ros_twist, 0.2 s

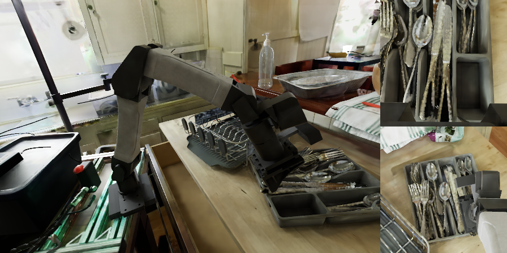R 353 -249 74, 43 -17 -89, -36 -93 1, 33. Camera 51 -532 444, 30 85 -43, 92 -38 -11

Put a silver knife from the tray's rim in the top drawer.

twist: {linear: {x: -0.002, y: -0.003, z: -0.021}, angular: {x: 0.00, y: 0.00, z: 0.00}}
gripper: {position: 0.033}
